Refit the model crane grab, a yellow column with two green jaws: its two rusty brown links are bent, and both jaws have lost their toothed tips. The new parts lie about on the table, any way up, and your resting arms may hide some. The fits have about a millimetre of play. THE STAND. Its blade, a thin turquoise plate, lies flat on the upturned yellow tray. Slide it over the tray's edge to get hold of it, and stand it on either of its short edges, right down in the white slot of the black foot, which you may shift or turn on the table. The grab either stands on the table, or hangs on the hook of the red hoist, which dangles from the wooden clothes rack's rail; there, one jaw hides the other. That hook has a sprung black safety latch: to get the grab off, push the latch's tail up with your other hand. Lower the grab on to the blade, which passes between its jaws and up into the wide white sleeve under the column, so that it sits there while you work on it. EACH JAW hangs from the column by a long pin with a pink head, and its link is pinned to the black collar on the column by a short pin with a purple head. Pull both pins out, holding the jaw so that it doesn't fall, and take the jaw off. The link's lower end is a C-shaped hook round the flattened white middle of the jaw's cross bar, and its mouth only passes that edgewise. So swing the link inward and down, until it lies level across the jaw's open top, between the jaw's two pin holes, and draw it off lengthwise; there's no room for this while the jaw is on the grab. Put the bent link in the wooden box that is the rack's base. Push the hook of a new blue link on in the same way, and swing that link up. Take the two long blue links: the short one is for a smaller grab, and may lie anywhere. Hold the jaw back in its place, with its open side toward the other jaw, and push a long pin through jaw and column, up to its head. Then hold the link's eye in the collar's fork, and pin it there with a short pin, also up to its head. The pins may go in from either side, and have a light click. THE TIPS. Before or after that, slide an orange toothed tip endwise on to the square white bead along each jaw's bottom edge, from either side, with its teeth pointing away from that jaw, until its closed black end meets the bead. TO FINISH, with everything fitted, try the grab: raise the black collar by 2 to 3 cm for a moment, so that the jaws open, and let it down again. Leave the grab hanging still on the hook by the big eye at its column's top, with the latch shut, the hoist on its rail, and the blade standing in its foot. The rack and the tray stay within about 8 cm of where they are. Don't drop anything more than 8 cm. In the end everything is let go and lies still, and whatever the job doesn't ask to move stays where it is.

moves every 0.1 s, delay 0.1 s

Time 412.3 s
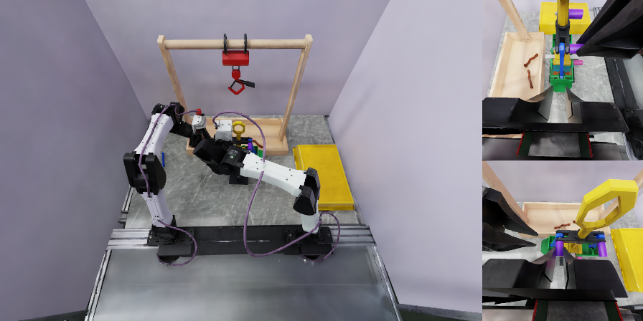C559 R487669377505537593600497496015 L471680385591540494495497400028

R500495502503501502490
R500496501
R500497501
hold
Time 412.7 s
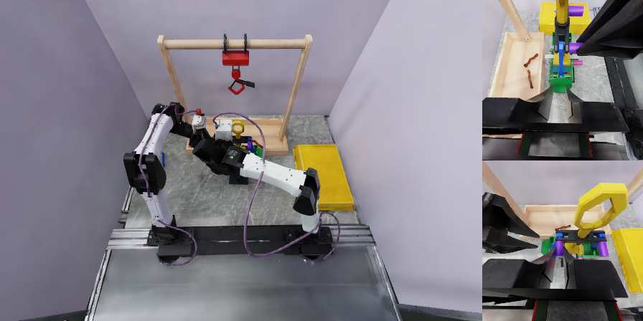C559 R486668377505535594600499495016 L471680385591540494495497400028

hold
R502501499
R502501499
R502502499
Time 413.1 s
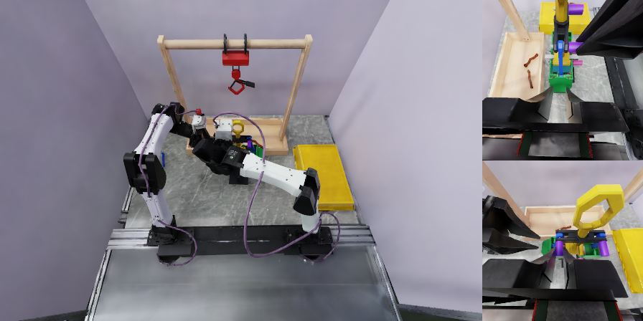C559 R486668377505534594600500494016 L471680385591540494495497400028

R502501499
R502501499
R502499499
R502498499
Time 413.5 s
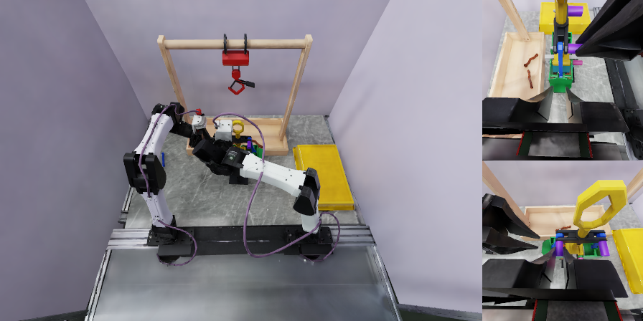C559 R486668378506534594600499494016 L471680385591540494495497400028

R501499499
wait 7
R500498499
R500496500
R501496500
R500496500
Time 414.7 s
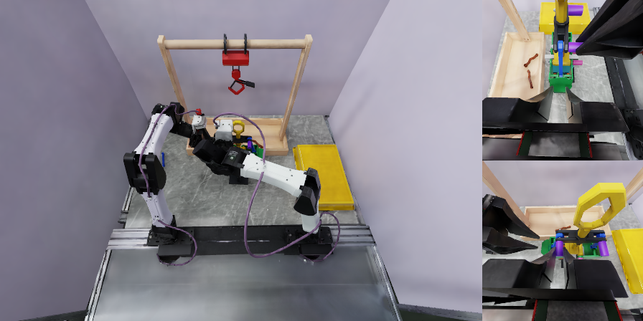C559 R486668377505534594600499495016 L471680385591540494495497400028

R499496500
R499496500
R499495500
R499495500
R499495500
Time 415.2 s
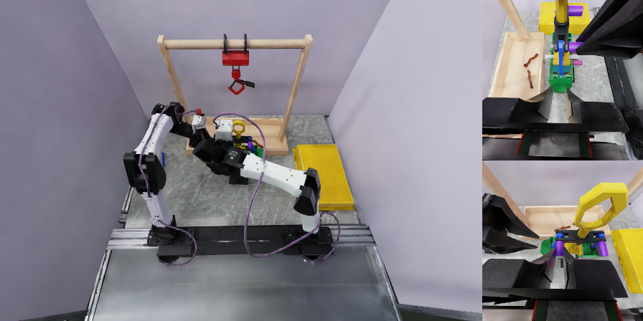C559 R487668377506534594600498495016 L471680385591540494495497400028

R498496500
R498498500
hold
hold
